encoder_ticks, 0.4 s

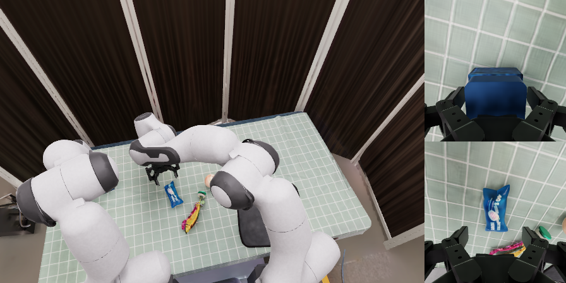R joints 31 38 14 -90 0 106 -22, 429 178 110, -35 -14 -93, 36 -93 0, 75. L joints 20 23 7 -131 -6 154 144, 471 488 27, -1 -1 -100, -38 93 0, 85. Camera -109 8 1160, 57 -4 -82, -8 -100 -1
2395,2476,2209,1023,2043,3256,1796,75,2274,2314,2123,557,1980,3798,3686,85

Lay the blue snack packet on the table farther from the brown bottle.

2394,2472,2210,1018,2044,3258,1796,75,2268,2301,2127,548,1985,3798,3680,85
